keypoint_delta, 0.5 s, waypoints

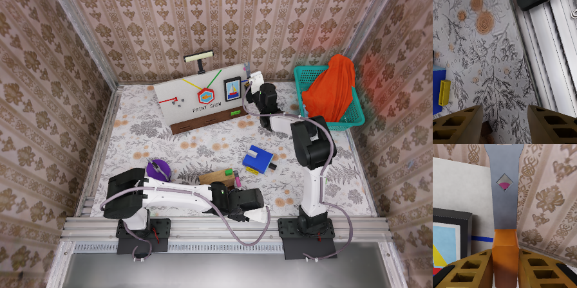R 131 774 740, -25 18 95, 94 -19 28, 18. L 94 857 229, 44 87 21, -26 35 -90, 38. Camera 949, -2 87 49, 100 3 0

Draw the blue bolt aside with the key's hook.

R496512508512504501486509494 L500500500499501496501498504
